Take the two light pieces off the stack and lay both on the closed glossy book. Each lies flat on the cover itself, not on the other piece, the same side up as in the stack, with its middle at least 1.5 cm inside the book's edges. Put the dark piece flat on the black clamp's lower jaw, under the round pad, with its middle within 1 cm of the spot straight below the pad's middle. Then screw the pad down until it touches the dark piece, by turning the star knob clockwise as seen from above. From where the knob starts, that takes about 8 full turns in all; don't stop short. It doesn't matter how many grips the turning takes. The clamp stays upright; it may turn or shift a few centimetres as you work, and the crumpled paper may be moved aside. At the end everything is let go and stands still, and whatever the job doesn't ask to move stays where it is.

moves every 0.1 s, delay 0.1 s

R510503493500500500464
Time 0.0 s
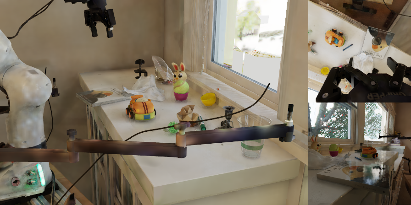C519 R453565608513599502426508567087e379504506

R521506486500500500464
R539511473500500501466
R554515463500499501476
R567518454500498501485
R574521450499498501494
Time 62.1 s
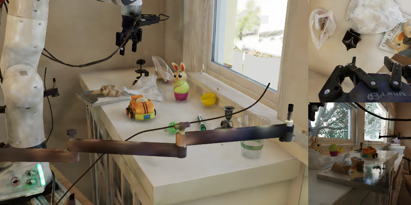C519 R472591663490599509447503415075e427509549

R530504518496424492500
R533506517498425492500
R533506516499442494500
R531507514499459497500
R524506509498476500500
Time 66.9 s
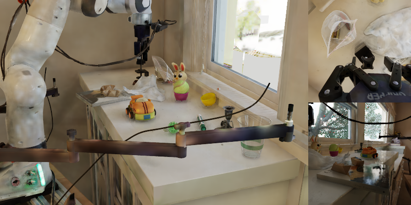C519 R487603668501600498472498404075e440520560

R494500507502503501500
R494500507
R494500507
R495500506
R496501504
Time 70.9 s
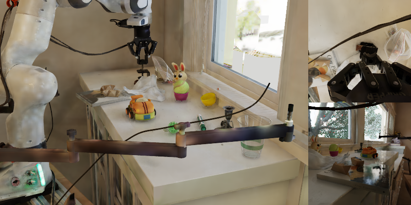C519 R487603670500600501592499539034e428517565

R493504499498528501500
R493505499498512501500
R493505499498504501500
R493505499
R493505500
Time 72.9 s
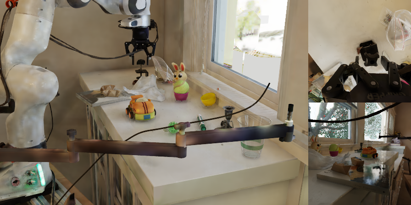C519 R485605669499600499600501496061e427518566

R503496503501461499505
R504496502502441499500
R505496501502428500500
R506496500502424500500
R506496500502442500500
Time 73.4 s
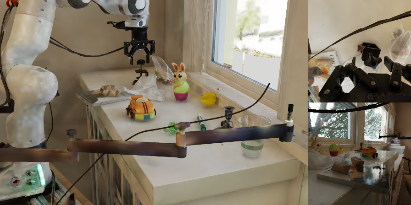C519 R484605670499600499586501550075e428518566

R505496500501441500500
R505496501501434499500
R504497501501425499500
R505497500501424500500
R505498500501443500500
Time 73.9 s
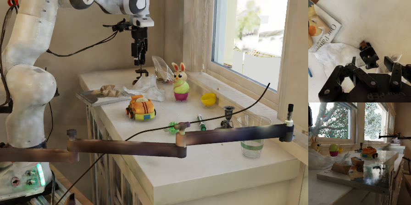C519 R484605670500600499521501598075e429518565

R506498499501441500500
R505499499501434500500
R505499499500425500500
R505499499500423500500
R505499499500442500500
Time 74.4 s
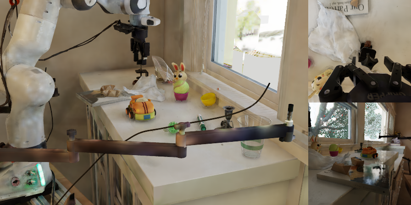C519 R484604670499600500451500587075e431518564

R505499500500441500500
R506499500501434500500
R506498500501425500500
R506498500501421500500
R507498500501421499500
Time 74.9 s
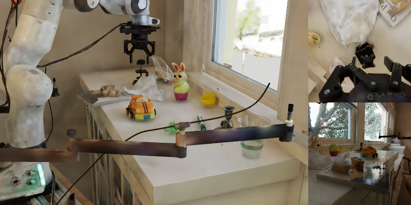C519 R484605669499600500401499512075e434518563

R506498500500441499500
R506498500500441499500
R505498500500434500500
R506498501501425500500
R507498501501421500500
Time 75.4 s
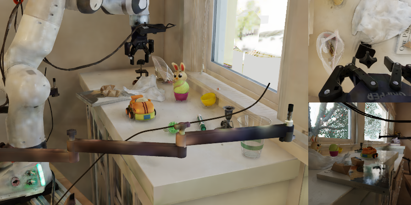C519 R484605669500600499419499441075e436518562

R507498501501419500500
R507498501501441500500
R506498501501465500500
R506498501501482500500
R505497501501491500500
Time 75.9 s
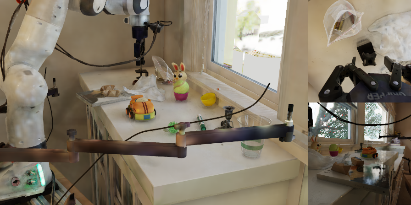C519 R484605669500600499487499401075e438519560

R505497501501494500500
R505497501501496500500
R505498501
R504498501
R502499501
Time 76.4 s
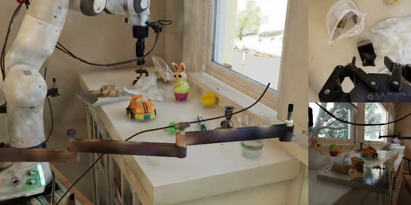C519 R485604669500600500495500400075e439519560

R501500501
hold
hold
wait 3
R500500500500500500460
R500500500499500500460
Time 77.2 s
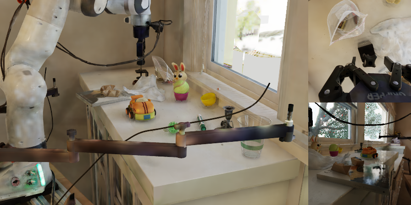C519 R485604669499600500496500400075e439519560

R500500500499501500460
R500500500500501500470
R499500501500501500479
R499500501500501500488
R499500501500509500500
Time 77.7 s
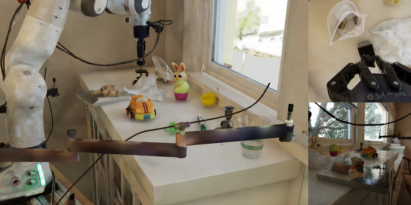C519 R486604669499600500496500400036e439520560

R499500501500517500500
R499500501500539500500
R499500501500558500500
R499500501500571500500
R498500500500577500500
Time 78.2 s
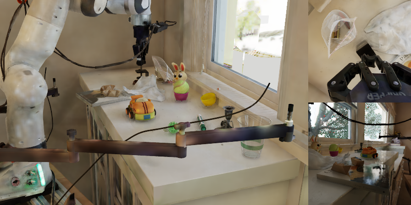C519 R486604670500600500458500409034e439520561

R498500498500580500500
R498500497500579500500
R498500496500559500500
R498500496500560500500
R499500495500566500500
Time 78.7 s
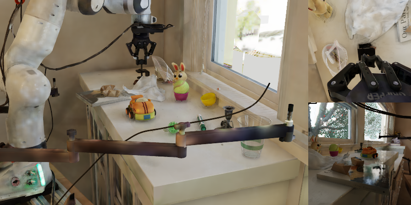C519 R485604671500600500403500477034e436520563

R499500495500575500500
R499500495500580500500
R499500494500579500500
R499500494500559500500
R499500494500560500500
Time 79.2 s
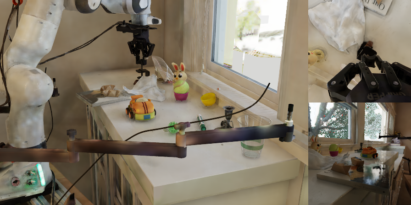C519 R485604671500600499422500562034e434519564

R499500493501566500500
R499500493501576500500
R499500493501577500500
R498500493501558500500
R498500493501560500500
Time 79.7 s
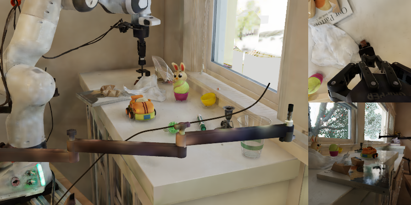C519 R486604671500600499493501600034e431519566

R497500493501566500500
R497500493501576500500
R497500493501577500500
R497500493501559501500
R496500494502560501500
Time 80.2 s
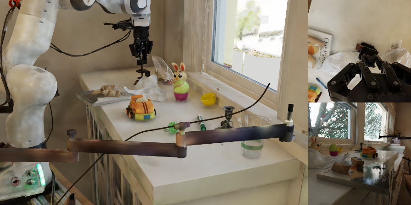C519 R486604671501600499569500572034e429519567

R496500494502567501500
R496500494502576501500
R496500494502556501500
R496500494502535501500
R496500495502518501500
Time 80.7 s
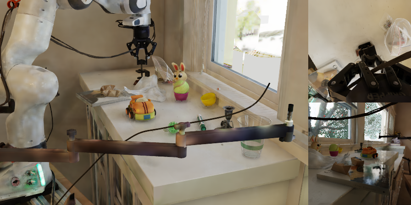C519 R486604671501600498600499506034e427519568

R496500495502510501500
R496500495502506501500
R496500495502504502500
R496500495502503501500
R496500495
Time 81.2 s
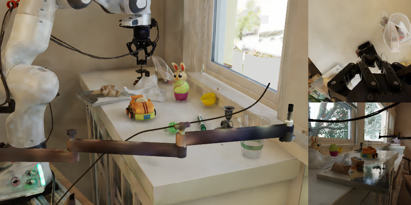C519 R486604671501600499600499495034e427519568

R496500496
R497500497
R498500499
hold
hold
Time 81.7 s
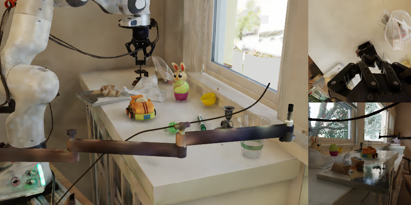C519 R485604669500600500600500494034e426517566

R501500502
R501500502
R501500502
R501500502
R501500502
R501500502
R501500502
R501500502
R501500502
R501500502
R501500502
R501500502
R501500502500499500540
R501500502500499500540
R501500502500499500540
R502501502500499500531
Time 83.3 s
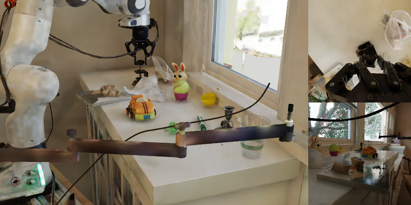C519 R485604669500600500600500494048e426517566

R502501501500491500523
R501501500500483500514
R501501500500461500506
R501500499500443500500
R502500499500430500500
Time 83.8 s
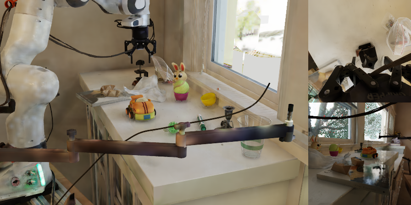C519 R484604670500600500599500517076e426517566

R505500497499426499500
R506500496499444499500
R505500496499442499500
R504500496499436499500
R504500496499426499500
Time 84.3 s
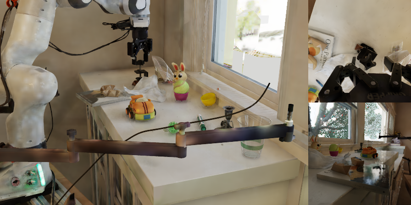C519 R484604671499600501556500583076e428517565

R504500495499425498500
R505499495499443498500
R505499495499442498500
R504500495499435498500
R504500495499426498500
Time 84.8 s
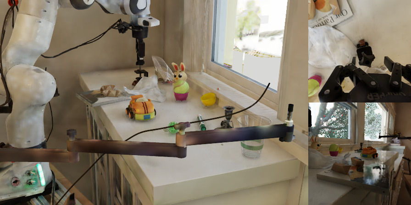C519 R484604671499600502485498599076e430518565

R505500495498424498500
R505500494498444498500
R505500495498442498500
R505500494498436498500
R505499494498426498500
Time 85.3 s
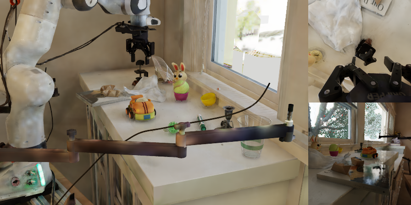C519 R484604671499600502412498548076e432518564

R505499494498422499500
R505499494498422499500
R505499494498442499500
R505499494498441498500
R504498493498435498500
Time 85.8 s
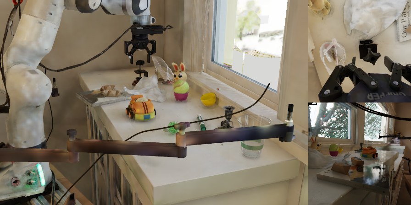C519 R484605671499600502407499462076e435519563

R504498493498426498500
R504498493498422498500
R504498493498420498500
R504498493498443499500
R504498493498466499500
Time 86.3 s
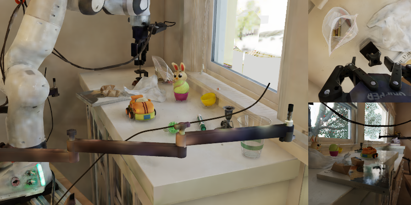C519 R484605671499600502472501404076e437519561

R504498493498483499500
R504498494498491499500
R504498494498495499500
R504498494498497499500
R503498495e497499500
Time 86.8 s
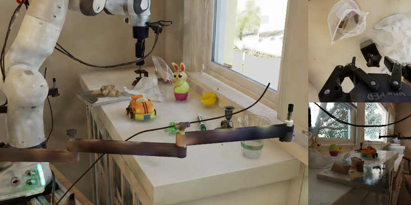C519 R485605671499600501493501400076e438519561

R502499496e497499501
R501499498
hold
hold
hold
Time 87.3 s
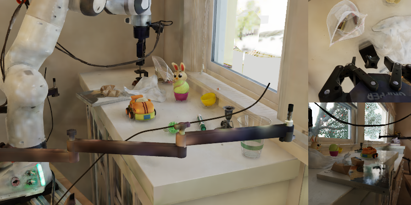C519 R486605670499600500494500400076e438519561

R498499500
R498499500
R498498499
R498498499
R499498498
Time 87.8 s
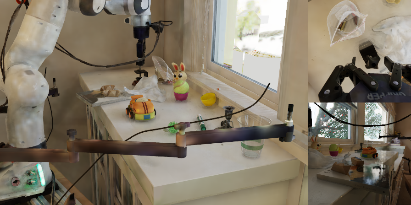C519 R486605670500600500494500400076e438520561

R499499498
R499499498
hold
R499501498
R499501499
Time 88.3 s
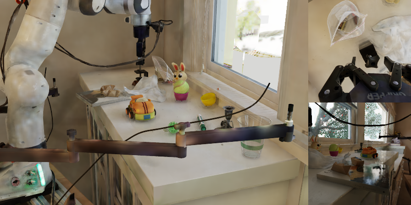C519 R486604670499600500494500400076e437519561

R499502499
R499502499
hold
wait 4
R501499500500500499460
R501500501500500499460
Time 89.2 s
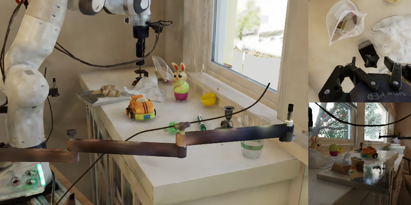C519 R485604669499600500494500400075e437519561

R501500501500500499460
R501500501500500500470
R501501501500501500479
R501500501500501500488
R501501501500509500500
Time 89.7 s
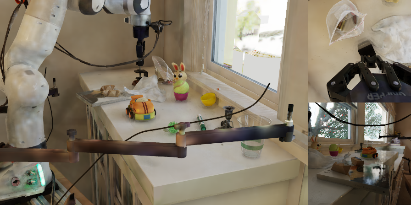C519 R485604669499600500494500400036e437519561

R501501501500517500500
R501501501500539500500
R500501501500558500500
R500501501500572500500
R499501502500578500500
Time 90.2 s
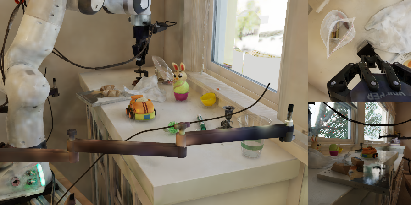C519 R486604669499600499456499410036e436519561

R499501502500578499500
R499501503500559499500
R499501503500560499500
R499501503501566500500
R499501503501575500500
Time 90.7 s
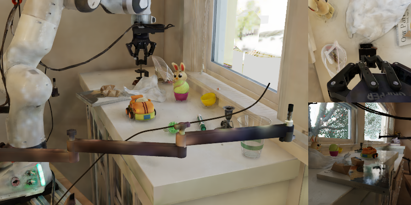C519 R486604669500600499403500474036e434518563

R499501503501576500500
R498501504501557499500
R498501504501558499500
R498501504501565499500
R498501504501574499500
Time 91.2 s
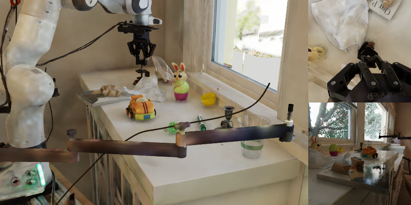C519 R486604669499600499412500547036e432518564

R498501503500576499500
R497501503500557499500
R497501503500559499500
R497501502501565500500
R498501502501575500500
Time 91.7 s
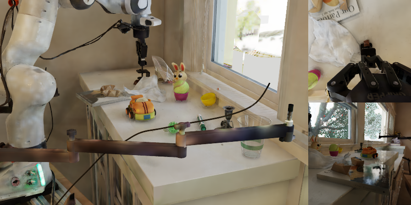C519 R486604669500600499475501597036e430518565

R498501502501576499500
R497501502500557499500
R495500503500559500500
R495500503500565500500
R495500503501572500500
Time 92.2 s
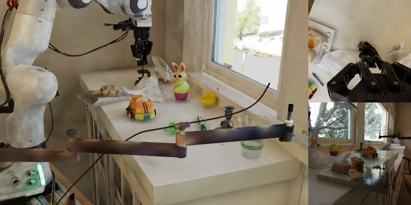C519 R486604669500600499555501583036e428518566

R494500504500555500500
R493500504501557500500
R493500505501564500500
R494500505501550500500
R493500505501531500500
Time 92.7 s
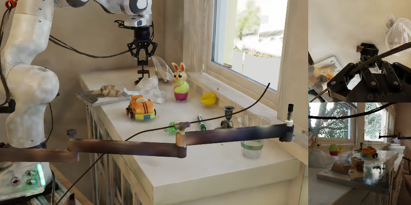C519 R487604668500600499599500512036e426518567

R493500506501515500500
R493500506501507500500
R494500506501504500500
R494500506501503500500
R494500505
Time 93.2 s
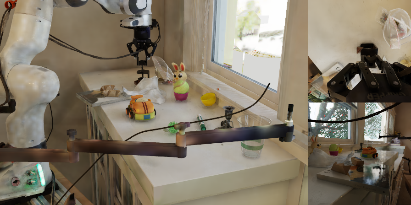C519 R486604669500600499600500493036e425518567

R496500504
R498500502
hold
hold
hold
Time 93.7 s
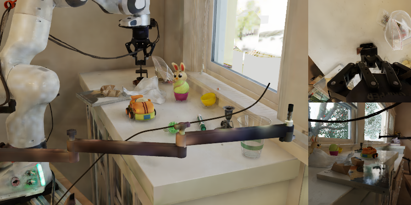C519 R485604670500600500600500492036e425518567

R501501499500499500540
R501501499500499500540
R501501499500499500538
R500502499499499500530
R500503499499491500521
